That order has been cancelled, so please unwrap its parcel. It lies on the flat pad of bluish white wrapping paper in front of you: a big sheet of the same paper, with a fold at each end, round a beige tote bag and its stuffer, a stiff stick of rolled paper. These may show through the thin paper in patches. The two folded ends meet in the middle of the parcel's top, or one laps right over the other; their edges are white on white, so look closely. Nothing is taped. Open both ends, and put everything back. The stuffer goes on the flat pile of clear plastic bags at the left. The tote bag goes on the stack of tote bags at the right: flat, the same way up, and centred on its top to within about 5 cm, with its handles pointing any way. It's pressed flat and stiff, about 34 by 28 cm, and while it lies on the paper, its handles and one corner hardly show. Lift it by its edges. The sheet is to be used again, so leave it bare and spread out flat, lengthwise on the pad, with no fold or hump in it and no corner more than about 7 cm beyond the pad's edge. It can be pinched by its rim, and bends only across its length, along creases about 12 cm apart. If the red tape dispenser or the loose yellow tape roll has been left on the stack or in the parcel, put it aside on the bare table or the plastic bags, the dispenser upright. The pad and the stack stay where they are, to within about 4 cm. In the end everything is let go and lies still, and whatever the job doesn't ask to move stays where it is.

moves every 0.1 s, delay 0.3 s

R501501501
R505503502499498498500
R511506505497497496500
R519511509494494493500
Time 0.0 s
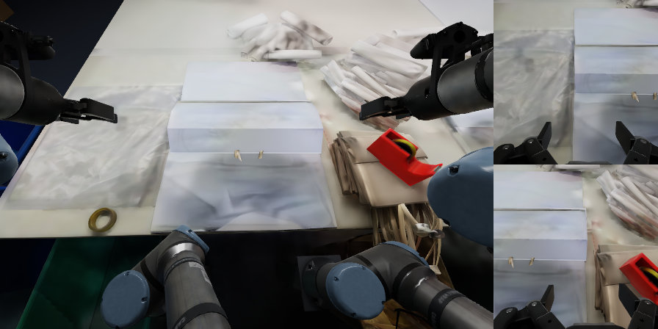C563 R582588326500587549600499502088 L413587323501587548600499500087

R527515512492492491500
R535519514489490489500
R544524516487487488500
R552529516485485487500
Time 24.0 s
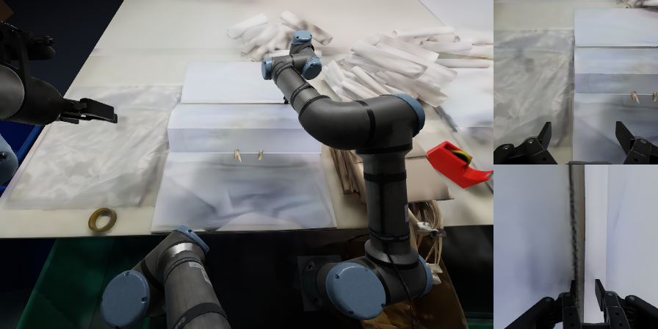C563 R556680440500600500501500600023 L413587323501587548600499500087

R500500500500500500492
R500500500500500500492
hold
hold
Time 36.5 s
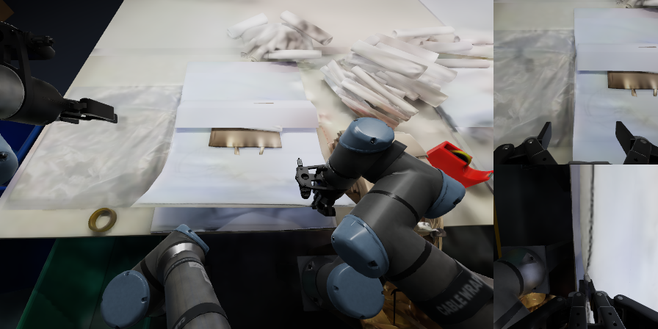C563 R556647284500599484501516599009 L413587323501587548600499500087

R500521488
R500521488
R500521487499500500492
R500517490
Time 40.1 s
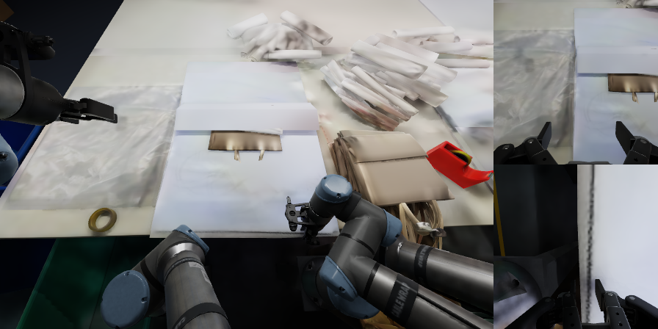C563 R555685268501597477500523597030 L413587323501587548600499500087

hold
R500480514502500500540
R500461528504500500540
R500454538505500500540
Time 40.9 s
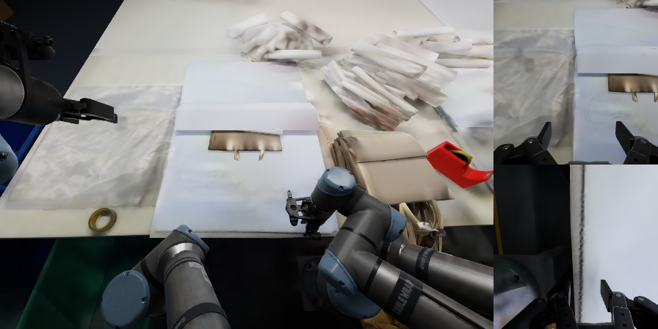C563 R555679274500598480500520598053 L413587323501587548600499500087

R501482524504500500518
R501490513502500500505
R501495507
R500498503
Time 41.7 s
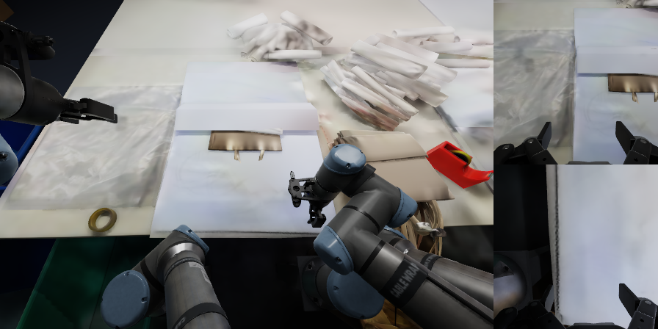C563 R555668286500599487500513599088 L413587323501587548600499500087

L499501502500501500500
L496505509498505502500
L491511520496512504500
L487519534493520507500
L484530550491528509500
L483543565489536511500
L487558579487543513500
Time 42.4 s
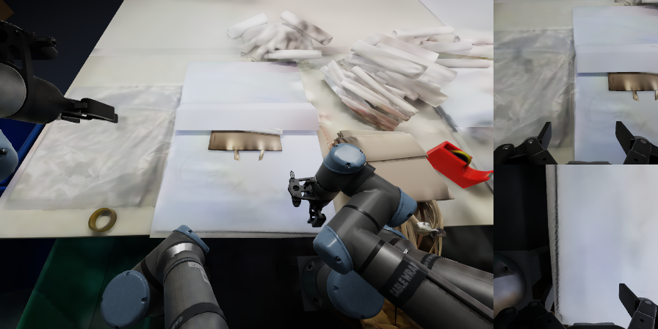C563 R555668286500599487500513599088 L412588325502588547600500496087

L493575591486549514500
L503591599485554515500
L506576579488543512500
L516588580488545512500
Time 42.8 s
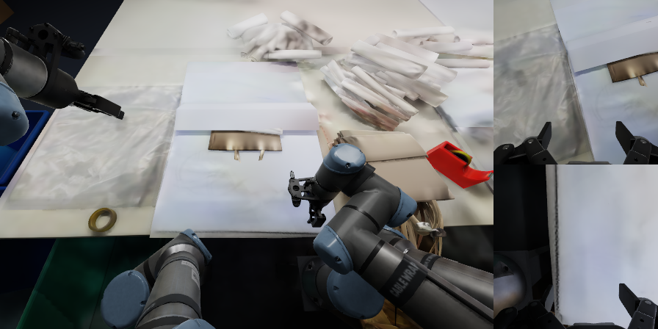C563 R555668286500599487500513599088 L408597339506592538595507469087

L526599580488547512500
L524581563491537509500
L533595565490541509500
L542605562489543509500
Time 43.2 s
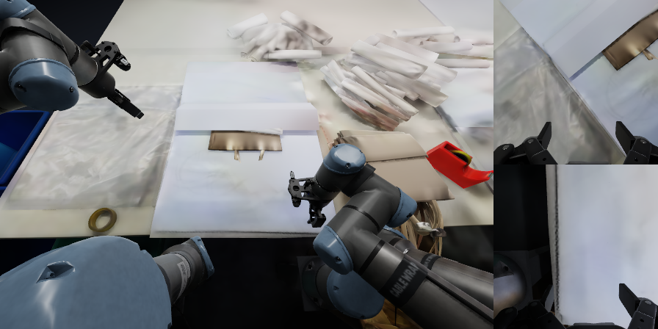C563 R555668286500599487500513599088 L409617360508597524574511434087

L535585548492534507500
L542594546491536508500
L545596541491536508500
L547597536491536507500
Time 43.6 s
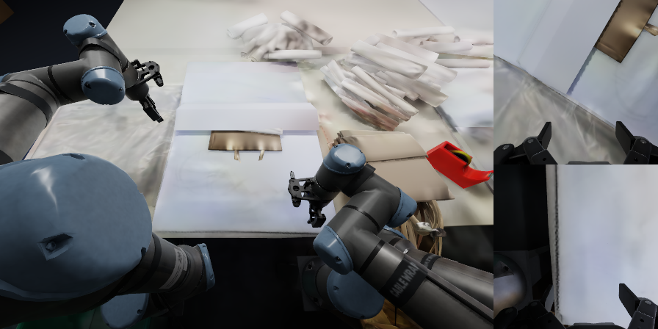C563 R555668286500599487500513599088 L417639376507599513546509412087

L544589529492532506500
L536570521494525505500
L524547513496517503500
L515528508498510502500
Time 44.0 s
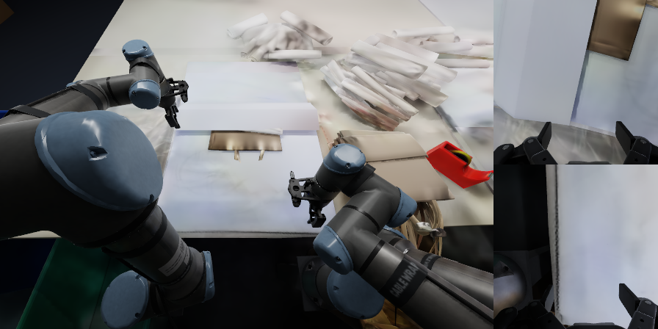C563 R555668286500599487500513599088 L427662386503600504518504402087

L508515504499505501500
L504507502
L502503501
hold
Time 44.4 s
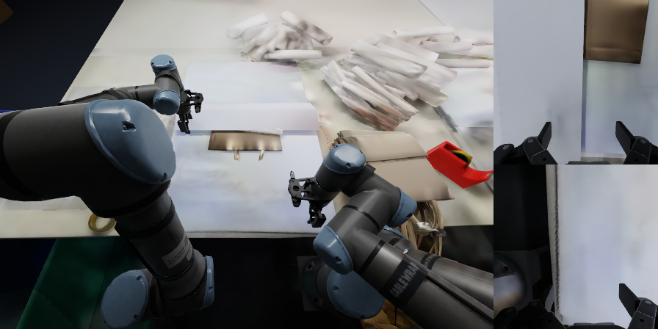C563 R555668286500599487500513599088 L434675389500600500501500400087

hold
hold
hold
hold
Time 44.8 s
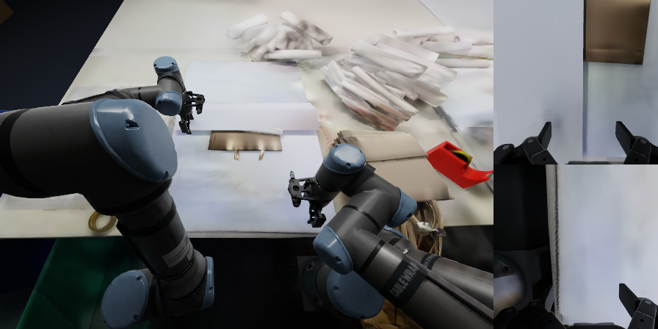C563 R555668286500599487500513599088 L435677390500600500500500400087

L499501501500500500460
L499501501500500500460
L499502502500500500460
L499503502
L500503503500500500460
L500503503500500500475
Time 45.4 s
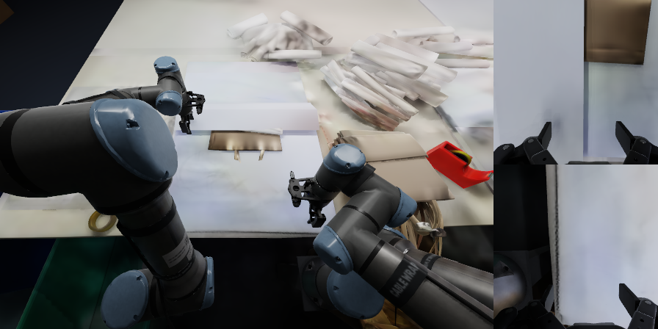C563 R555668286500599487500513599088 L435677390500600500500500400079

L500503503500500500482
L500503502500500500483
L500503502
L500504502
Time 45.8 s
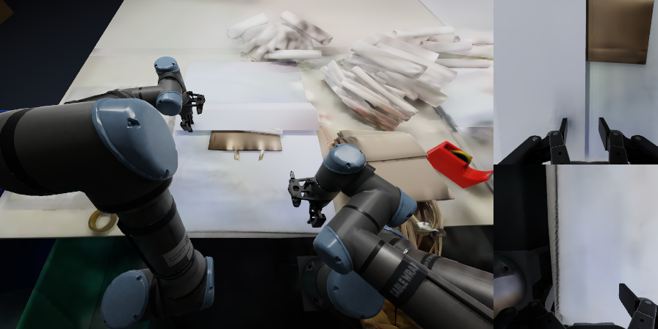C563 R555668286500599487500513599088 L435678391500600500500500400032

L500504502
L500503503
L500503502
L500504501
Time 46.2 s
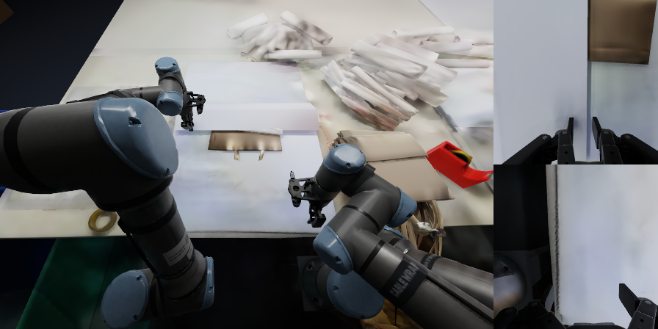C563 R555668286500599487500513599088 L435678391500600500500500400029

L500504501
L500504500
L500504500
L500505499
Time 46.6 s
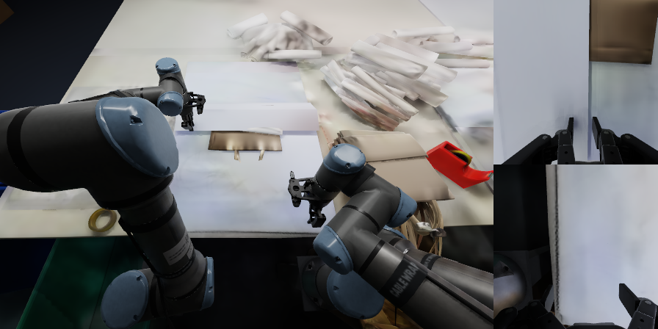C563 R555668286500599487500513599088 L435679392500600500500500400029

L500505499
L500505499
L500506499
L500506499
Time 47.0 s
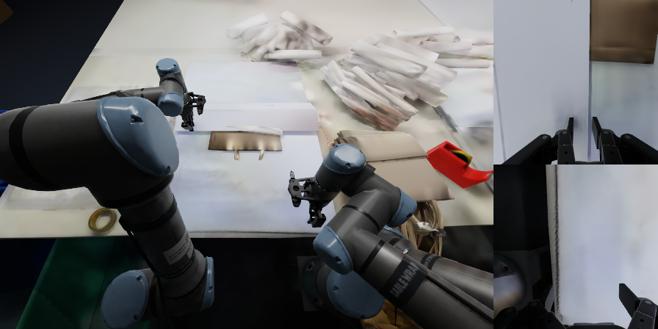C563 R555668286500599487500513599088 L435680392500600500500500400029

L500500500
L500500500
hold
hold
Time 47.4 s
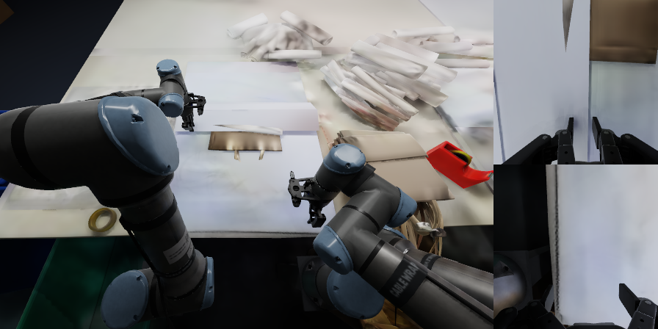C563 R555668286500599487500513599088 L435681392500600500500500400029

L500500500500500500470
L500500499500500500470
L500500499500500500470
hold
L500500499500500500486
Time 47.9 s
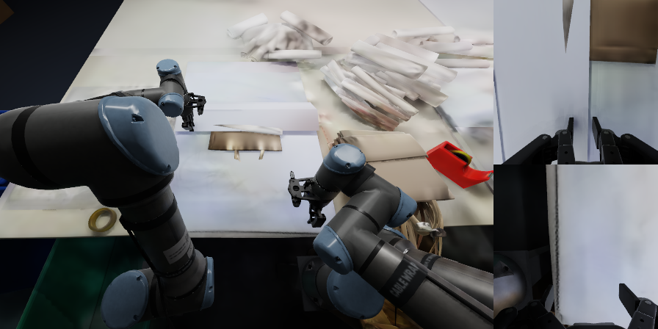C563 R555668286500599487500513599088 L435680392500600500500500400029

L500500499500500500491
L500500500500500500491
L500500500500500500491
hold
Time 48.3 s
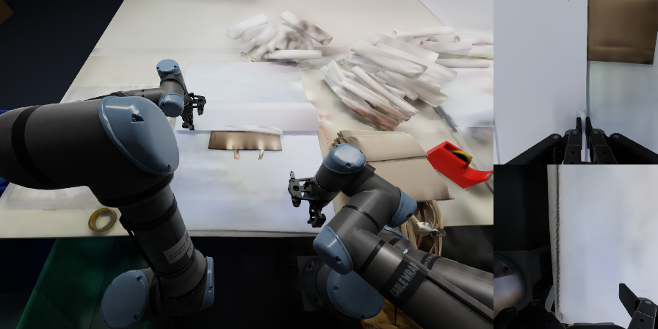C563 R555668286500599487500513599088 L435681392500600500500500400009

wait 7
L500475502
L500452504
L500432511
L500420518
L500419532502500500491
L500422544
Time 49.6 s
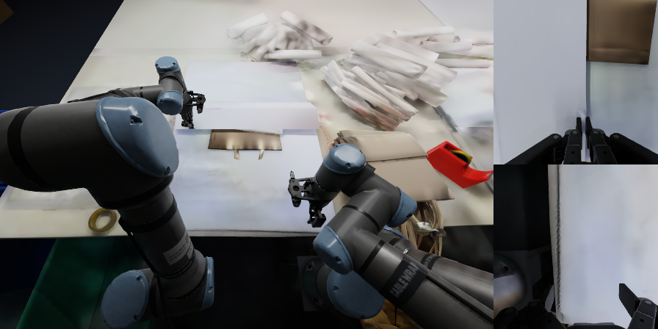C563 R555668286500599487500513599088 L435676393500600500499500400009

L500430558505500500491
L501437569507500500491
L501456556506500500491
L501459560507500500491
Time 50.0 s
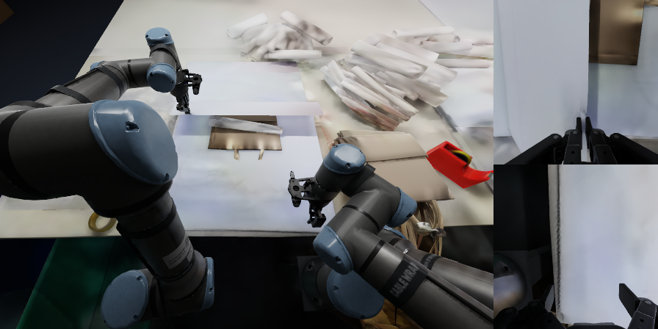C563 R555668286500599487500513599088 L434657400500600501499501400009

L501460564508500500491
L501467556507500500491
L501473547506500500491
L501481537505500500491
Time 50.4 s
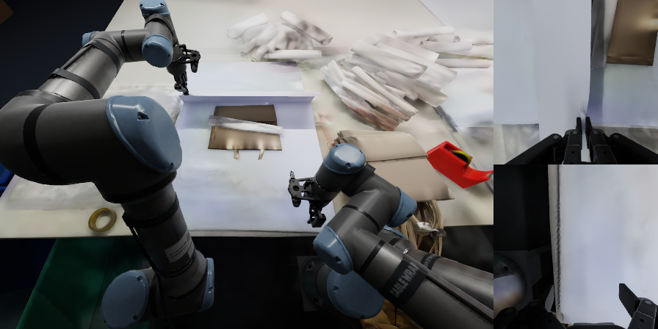C563 R555668286500599487500513599088 L435644415500600507499507400009

L501486530504500500491
L501489526504500500491
L501491524503500500491
L501492523503500500491
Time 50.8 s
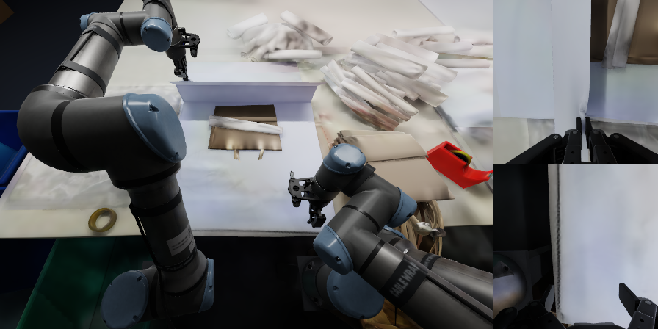C563 R555668286500599487500513599088 L435636427500599513499513401009

L501492523
L501494517
L501496518503500500491
L500498519504500500491
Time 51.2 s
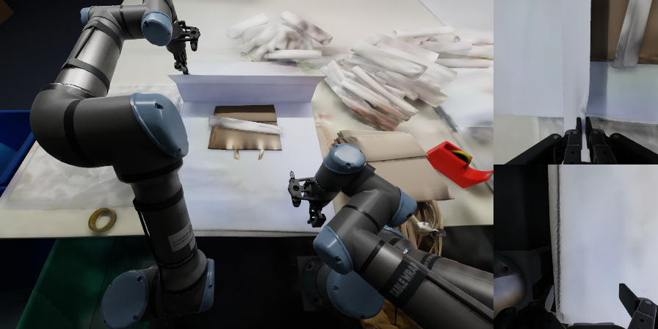C563 R555668286500599487500513599088 L435633433499599516499516401009

L500500521505500500491
L500500524506500500491
L500500525506500500491
L501500525506500500491
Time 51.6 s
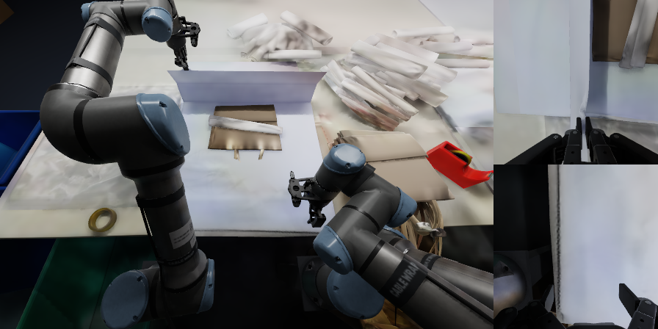C563 R555668286500599487500513599088 L435632437499598518499518402009

L501501526506500500491
L501501526506500500491
L501501521504500500491
L501502521504500500491
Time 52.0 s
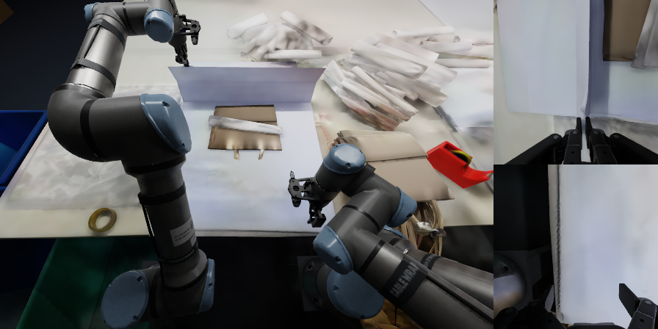C563 R555668286500599487500513599088 L435631443499597523499523403009

L501504521505500500491
L501505522505500500491
L501506524506500500491
L501506525506500500491
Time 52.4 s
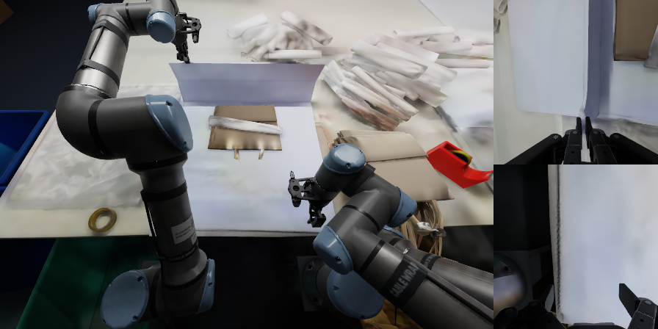C563 R555668286500599487500513599088 L435631449499596528499528404009

L501506525506500500491
L501506525506500500491
L501506525506500500491
L501505521504500500491
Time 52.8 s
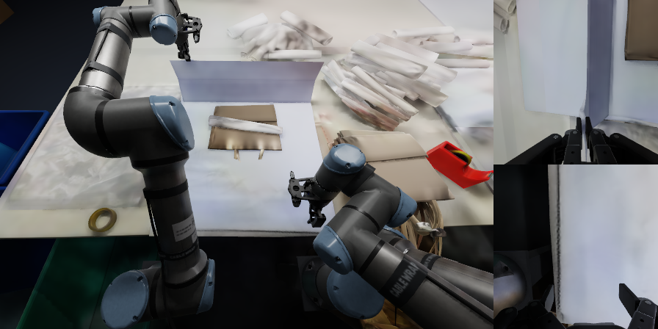C563 R555668286500599487500513599088 L435632455499594533499533405009

L500507520504500500491
L500508520505500500491
L500510521505500500491
L501511523506500500491
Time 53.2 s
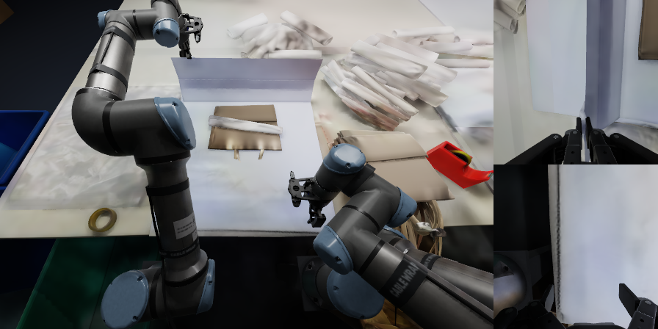C563 R555668286500599487500513599088 L435632460499593537499537407009

L501511524506500500491
L501512524506500500491
L501512524506500500491
L501512524506500500491
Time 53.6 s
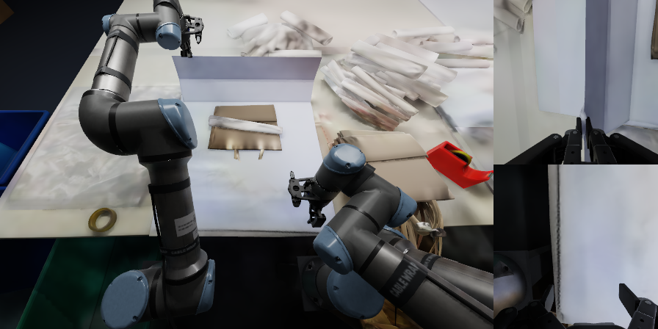C563 R555668286500599487500513599088 L435634465499591541499541409009

L501510519504500500491
L501511519504500500491
L501512518505500500491
L501514519505500500491
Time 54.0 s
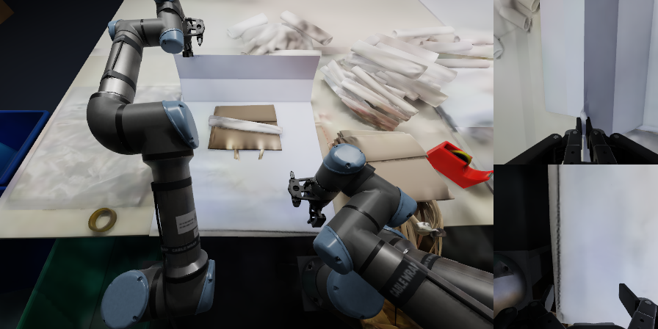C563 R555668286500599487500513599088 L435636470499589545499545411009

L501515520506500500491
L501516521506500500491
L501517521506500500491
L501517521506500500491
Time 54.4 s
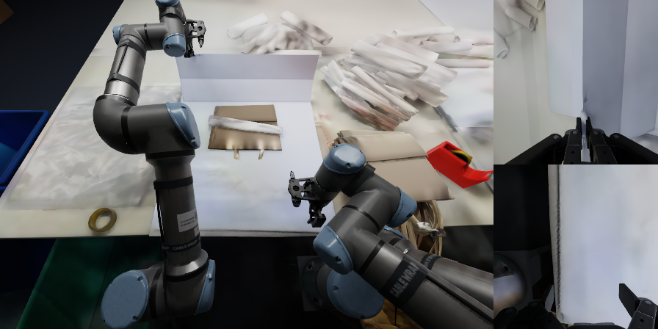C563 R555668286500599487500513599088 L435638475499587549499549413009

L501517521506500500491
L501514517504500500491
L501515516504500500491
L500516516505500500491
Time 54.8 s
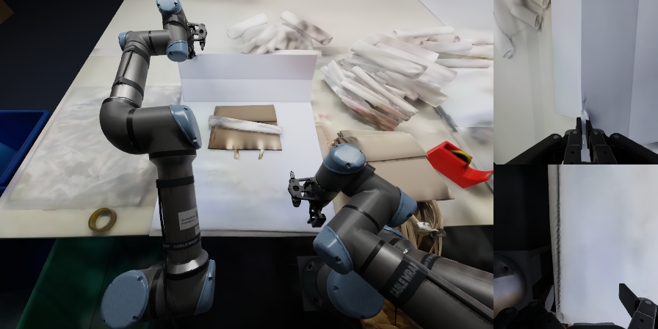C563 R555668286500599487500513599088 L435642480498585553499553415009

L500518516505500500491
L500519517506500500491
L501520517506500500491
L501520517506500500491
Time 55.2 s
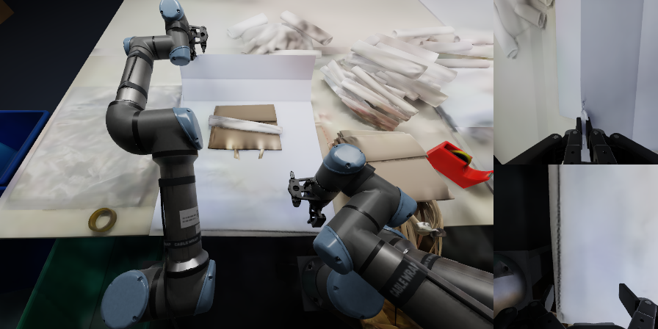C563 R555668286500599487500513599088 L435645484498582557499557418009

L501521517506500500491
L501521517506500500491
L501517514504500500491
L501518513504500500491
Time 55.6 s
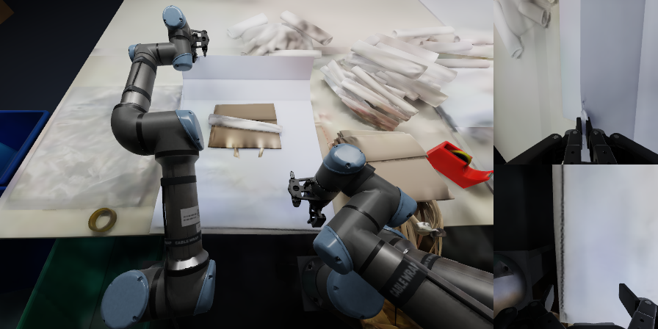C563 R555668286500599487500513599088 L435649488498579561499561421009

L501519512505500500491
L501521512505501500491
L500523512506501500491
L500525512506500500491
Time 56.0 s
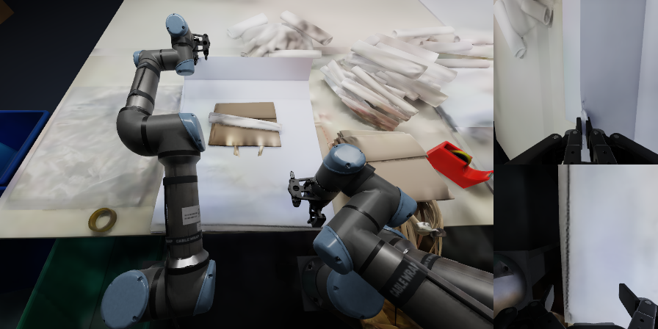C563 R555668286500599487500513599088 L435653491498577564499564423009

L500526512506500500491
L500526512506500500491
L500526512505500500491
L500521509504500500491
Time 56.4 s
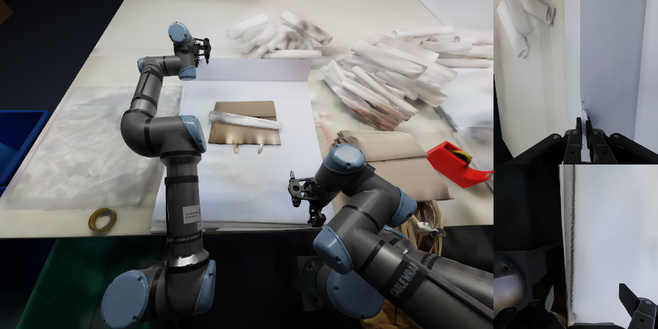C563 R555668286500599487500513599088 L435657494498573568499568427009

L500521508503500500491
L500522507
L501525507502500499491
L501529507
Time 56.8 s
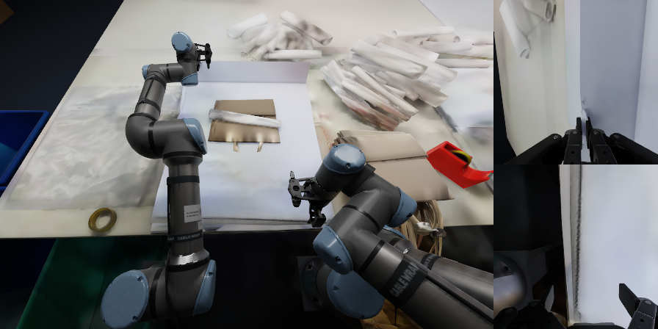C563 R555668286500599487500513599088 L435662497498570571499571430009

L501533507501500499491
L501537506
L501540505
L500542505499500500491
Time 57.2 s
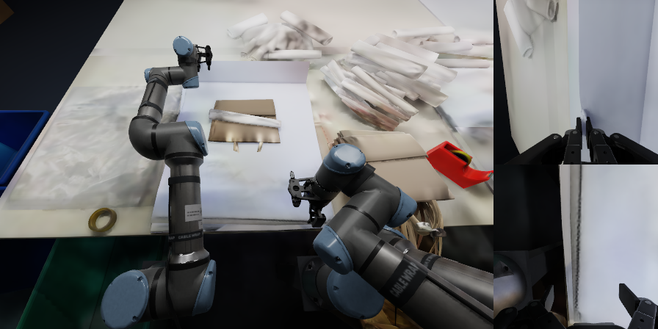C563 R555668286500599487500513599088 L435664499498567574499574433009

L500528505
L500522506
L501523505
L501525505
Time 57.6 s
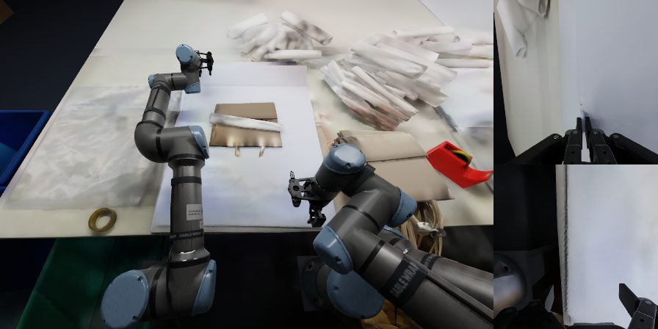C563 R555668286500599487500513599088 L435673501499567574499574433008

L501526505
L501521504500500500521
L501515502499500500521
L501511501499500500521
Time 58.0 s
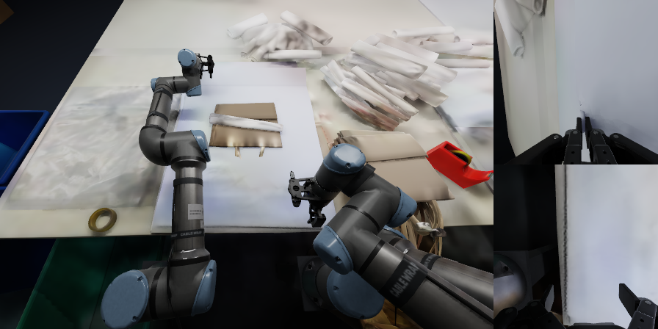C563 R555668286500599487500513599088 L435677502498567575499575433008

L501508500499500500521
L501506500499500500510
L501505499
L500504499
